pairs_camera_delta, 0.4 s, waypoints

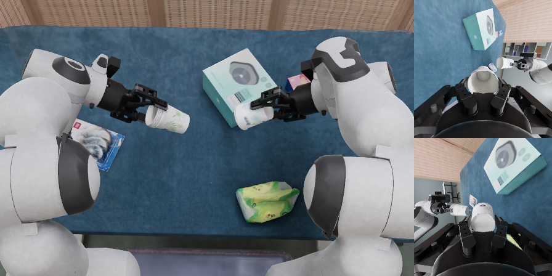R 141 -69 1310, -80 19 57, 60 39 70, 58. L -130 -64 1302, 81 31 49, 58 -40 -71, 72. Camera 1365, 0 -44 -90

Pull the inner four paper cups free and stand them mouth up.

R: position x=+8 y=+28 z=+48 rotation rx=-2.3 ry=+29.9 rz=-16.5 grip=-1 | L: position x=-4 y=+31 z=+40 rotation rx=+7.3 ry=-26.6 rz=+24.2 grip=-1
